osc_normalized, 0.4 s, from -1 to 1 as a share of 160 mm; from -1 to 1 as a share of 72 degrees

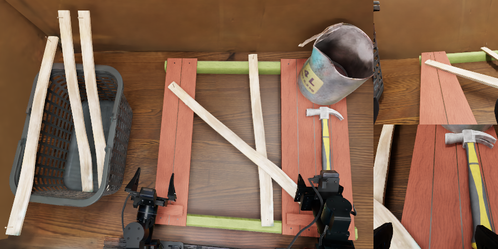R 247 -246 170, 79 4 -62, 0 -100 -6, 70. L 243 227 196, 99 -12 -4, -13 -99 -4, 102. Camera 156 7 1128, 26 13 -96, 4 -99 -13

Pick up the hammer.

[0.055, -0.133, -0.036, -0.033, 0.231, -0.017, -0.37, 0.000, 0.000, 0.000, 0.000, 0.000, 0.000, -1.00]
